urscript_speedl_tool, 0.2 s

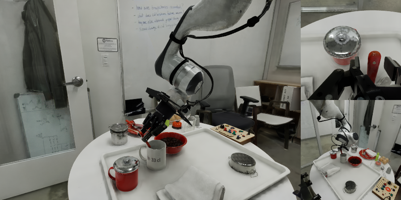R -33 294 562, -67 69 -28, -39 0 92, 42. Camera 446, 0 25 97, 100 1 0

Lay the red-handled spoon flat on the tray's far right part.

speedl(in_tool([-0.003, 0.000, 0.001, 0.00, 0.00, 0.00]), a=5)
rq_move(128)
